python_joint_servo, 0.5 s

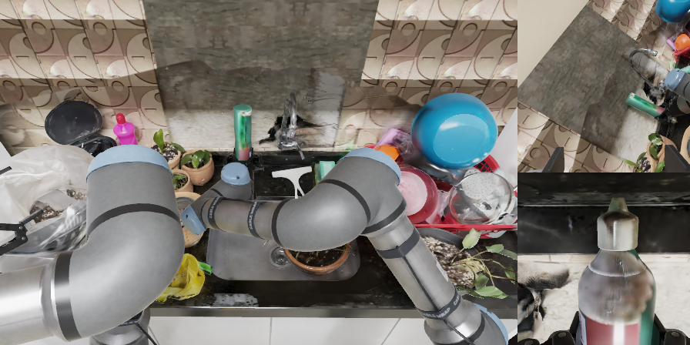R joints -39 -139 -75 -151 -40 4, 774 105 110, 100 1 -6, -1 100 0, 58. L joints 18 -73 -102 -177 52 230, 263 460 482, 82 -55 -11, -39 -42 -82, 87. Camera -155 46 957, 70 0 -72, 1 -100 0
right.servo_j([-0.686, -2.434, -1.307, -2.638, -0.694, 0.063])
right.gripper.move(0.058)
left.servo_j([0.314, -1.267, -1.784, -3.092, 0.906, 4.014])
left.gripper.move(0.087)

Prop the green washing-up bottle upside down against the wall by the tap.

right.servo_j([-0.690, -2.450, -1.296, -2.632, -0.699, 0.061])
right.gripper.move(0.018)
left.gripper.move(0.088)
